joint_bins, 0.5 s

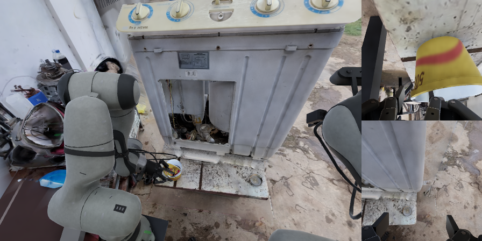R joints -3 -64 -7 -161 -3 127 -8, 351 -334 543, 50 -1 -86, 1 -100 2, 88. L joints 4 37 13 -147 -84 122 12, 305 222 73, 8 -77 -64, 99 2 11, 39. Camera -71 -36 967, 65 25 -72, 24 -96 -12

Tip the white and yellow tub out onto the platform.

128 128 128 128 128 128 128 254 128 131 126 129 123 128 132 0
